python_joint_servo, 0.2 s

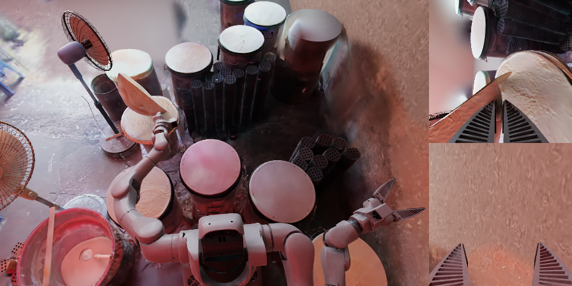R joints -134 5 62 -163 58 6 -48, 108 -715 458, 37 -93 8, -93 -37 0, 119. L joints -7 43 70 -86 17 49 -22, 827 295 167, 85 14 -50, -49 -9 -87, 11. Camera -113 19 1344, 51 -3 -86, -10 -100 -2
right.servo_j([-2.344, 0.091, 1.082, -2.849, 1.004, 0.104, -0.846])
right.gripper.move(0.119)
left.servo_j([-0.124, 0.758, 1.218, -1.505, 0.291, 0.859, -0.379])
left.gripper.move(0.011)

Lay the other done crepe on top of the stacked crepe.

left.servo_j([-0.088, 0.839, 1.212, -1.595, 0.277, 0.881, -0.398])
left.gripper.move(0.000)
